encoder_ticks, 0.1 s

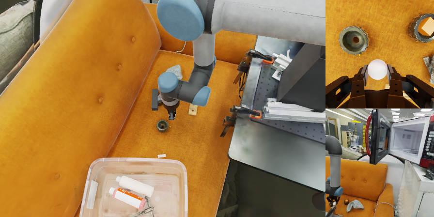R joints -181 9 91 -184 -93 -20, 437 111 71, -9 -5 -99, 33 -94 2, 33. Camera 317 577 1102, 15 -41 -90, -94 -34 0
-14,2147,3079,-46,987,1818,33

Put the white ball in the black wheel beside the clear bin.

50,2151,3039,-67,1022,1819,14
